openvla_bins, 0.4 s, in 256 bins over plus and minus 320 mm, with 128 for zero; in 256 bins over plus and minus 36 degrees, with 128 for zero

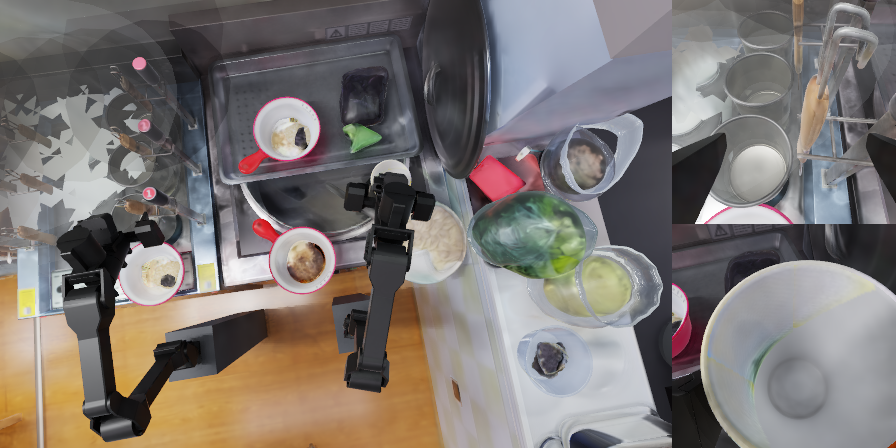R 119 -90 851, 10 -64 76, 99 14 -2, 76. L -491 -9 878, -15 -64 75, 98 -19 3, 85. Camera 1146, 0 -16 -99

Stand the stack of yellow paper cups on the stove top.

68 126 148 123 115 47 214 128 128 128 128 128 128 253
